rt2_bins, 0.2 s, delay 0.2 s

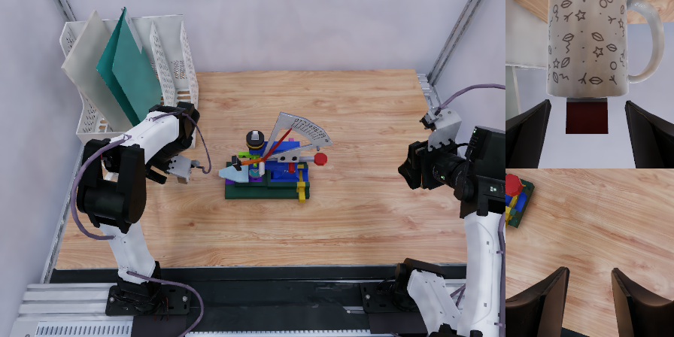R 228 -300 241, 78 26 -57, 34 -94 4, 40. L 335 372 131, 11 68 -73, -99 16 0, 68. Camera -200 51 920, 53 0 -85, -1 -100 -1

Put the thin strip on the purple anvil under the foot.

0 128 128 128 128 128 128 130 128 128 127 127 128 128 171
